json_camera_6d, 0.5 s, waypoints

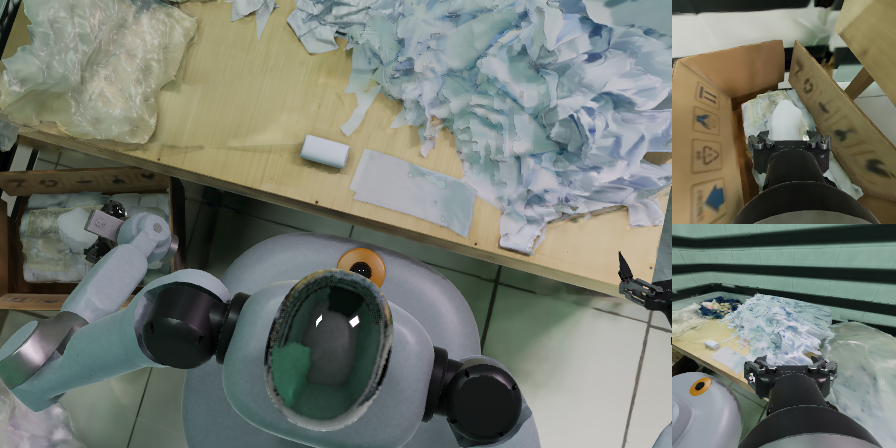R 501 37 1519, -12 -70 71, 99 -15 2, 102. L -514 13 2026, -53 -6 84, 35 -92 16, 89. Camera 2115, 0 -18 -98
{"right": {"position": [0.501, 0.037, 1.519], "rotation": [-0.088, -0.701, -0.707, 0.988, -0.149, 0.025], "gripper": 0.102}, "left": {"position": [-0.514, 0.013, 2.026], "rotation": [-0.769, -0.383, -0.512, 0.353, -0.922, 0.161], "gripper": 0.089}}

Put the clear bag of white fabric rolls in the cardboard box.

{"right": {"position": [0.501, 0.037, 1.519], "rotation": [-0.088, -0.701, -0.707, 0.988, -0.149, 0.025], "gripper": 0.102}, "left": {"position": [-0.500, 0.006, 1.951], "rotation": [-0.764, -0.395, -0.511, 0.362, -0.917, 0.168], "gripper": 0.090}}
